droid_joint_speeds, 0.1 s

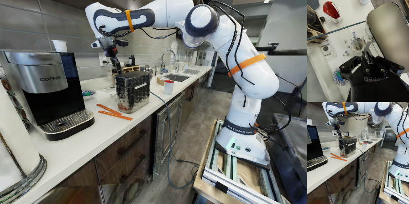R joints 3 40 23 -57 -34 86 -43, 704 110 214, -4 -37 -93, -91 40 -12, 12. Camera 90 635 354, 49 -77 -40, -83 -55 5

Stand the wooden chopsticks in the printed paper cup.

[-0.12, 0.06, -0.03, 0.11, -0.06, -0.09, -0.63, 1.00]
